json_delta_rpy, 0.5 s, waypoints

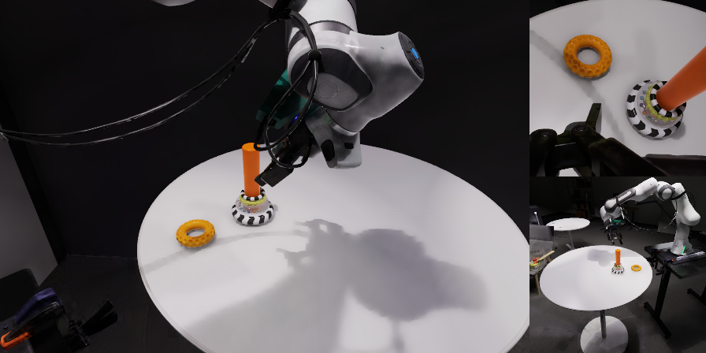R 620 -40 189, -13 70 -70, 88 40 24, 88. Camera 196 -497 521, 59 64 -49, 73 -68 -2

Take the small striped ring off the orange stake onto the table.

{"arm": {"position": {"x": 45.8, "y": 35.7, "z": -106.3}, "rotation": {"roll": 14.7, "pitch": 21.0, "yaw": -18.8}}}
